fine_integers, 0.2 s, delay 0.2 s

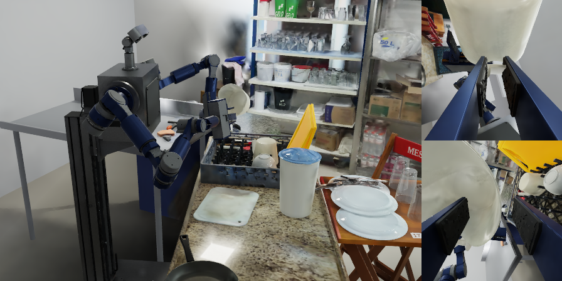R 417 30 375, 30 94 -14, 17 -20 -97, 49. L 351 136 386, 35 -85 41, -15 38 91, 16. Camera 521 -1774 918, -10 93 -34, 99 11 0
41740,2971,37476,-17256,736,-3948,4942,35090,13584,38613,11353,2292,3369,1582

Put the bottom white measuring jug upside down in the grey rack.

40604,-404,38459,-17308,755,-4026,5008,35066,13593,39016,11272,2237,3426,0
